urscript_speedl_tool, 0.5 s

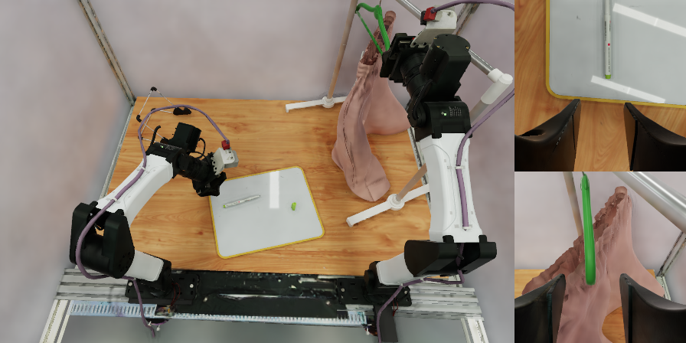R 323 472 611, 3 7 100, 100 -1 -3, 47. L -134 821 460, 59 79 17, 29 -1 -96, 39. Camera 963, -1 85 53, 100 1 0

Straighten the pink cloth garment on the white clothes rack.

speedl(in_tool([0.005, 0.003, 0.008, 0.01, 0.00, 0.00]), a=5) # right
rq_move(121) # right
speedl(in_tool([0.000, 0.000, 0.000, 0.00, 0.00, 0.00]), a=5) # left
rq_move(141) # left
